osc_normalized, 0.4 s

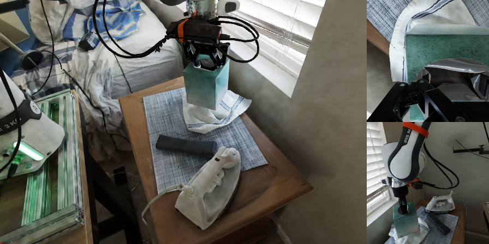R 527 8 174, 0 -1 -100, -62 78 -1, 62. Camera 273 -488 551, 19 65 -74, 91 -40 -12

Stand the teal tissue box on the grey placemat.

[-0.315, 0.183, -0.011, 0.004, -0.003, -0.239, -0.42]
